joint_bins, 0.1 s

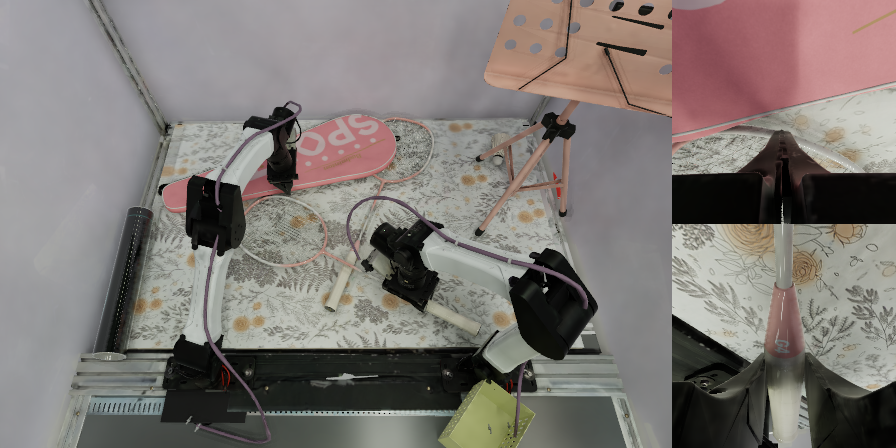R joints 44 88 56 -61 1 -14, 147 -170 56, -3 -5 -100, 85 -52 0, 26. L joints -16 140 125 -62 1 -16, 479 161 38, 23 -7 -97, -1 -100 7, 0. Camera -175 -1 955, 51 3 -86, 1 -100 -3

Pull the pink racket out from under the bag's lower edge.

128 128 128 128 128 128 0 128 128 128 128 128 128 0
